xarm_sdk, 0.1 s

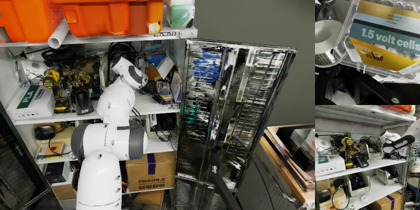R 774 -219 333, 15 -65 -74, -97 -23 1, 83. Camera -164 -149 1011, 79 -3 -61, -5 -100 0
arm.set_servo_cartesian([773.5, -218.5, 333.0, 179.2, -42.1, -76.3])
arm.set_gripper_position(843)

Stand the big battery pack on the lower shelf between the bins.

arm.set_servo_cartesian([765.5, -220.7, 335.5, 179.8, -43.8, -77.0])
arm.set_gripper_position(850)
